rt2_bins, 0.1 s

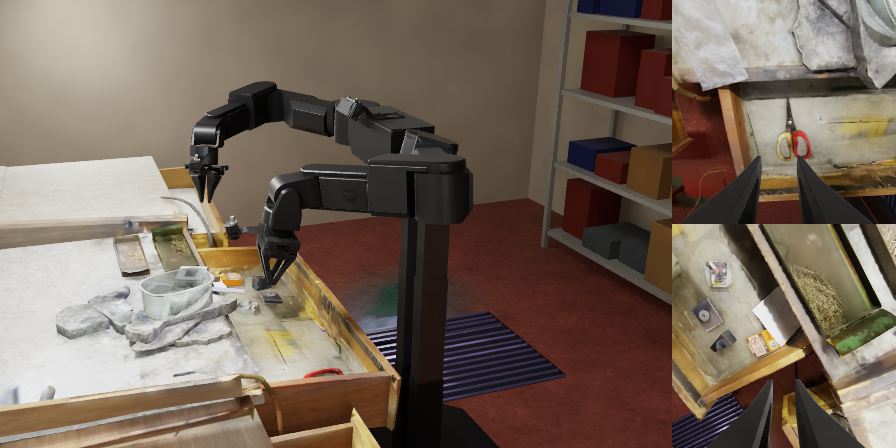R 516 -261 119, 14 21 -97, 87 -50 1, 17. L 508 331 140, 20 -1 -98, -8 -100 0, 27. Base. Camera 869 1634 739, -33 -88 -34, -93 36 0

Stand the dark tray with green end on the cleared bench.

1 128 128 128 128 128 128 210 128 128 128 128 128 128 182 128 128 128
